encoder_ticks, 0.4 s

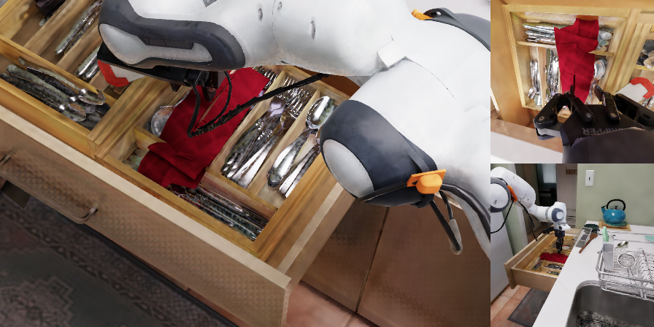R joints 13 46 -2 -76 -4 113 69, 686 119 -102, -15 -11 -98, 82 54 -19, 56. Camera -60 448 1027, 45 -25 -86, -49 -87 0
2192,2575,2026,1187,2004,3337,2832,56

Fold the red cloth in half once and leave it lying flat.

2204,2605,2014,1189,1981,3368,2840,56
